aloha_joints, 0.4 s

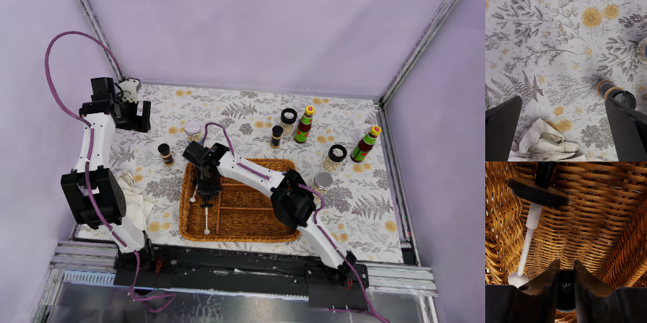R joints 59 137 121 -63 -4 50, 220 137 48, 4 22 -97, 17 -96 -21, 13. L joints 15 96 87 -44 16 17, 411 387 185, 62 -8 -78, -13 -99 0, 85. Camera -156 2 990, 49 2 -87, 6 -100 2
[0.267, 1.684, 1.517, -0.776, 0.275, 0.305, 1.00, 1.027, 2.394, 2.113, -1.094, -0.077, 0.869, 0.15]

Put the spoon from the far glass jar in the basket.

[0.267, 1.684, 1.517, -0.776, 0.275, 0.305, 1.00, 1.015, 2.420, 2.139, -1.087, -0.089, 0.844, 0.00]
